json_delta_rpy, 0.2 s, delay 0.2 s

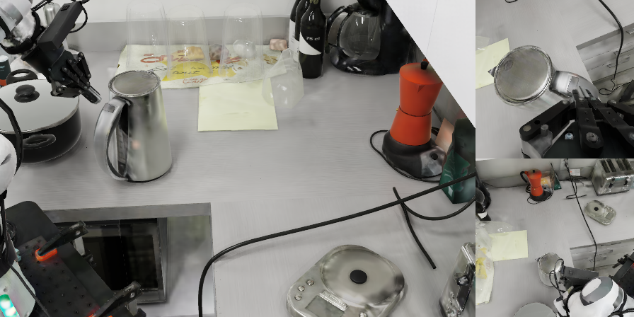R 361 252 243, 50 -39 -77, -78 -58 -21, 0. Camera -119 -788 911, 51 62 -60, 77 -64 0

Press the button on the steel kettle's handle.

{"arm": {"position": {"x": 1.1, "y": -2.7, "z": -0.4}}}
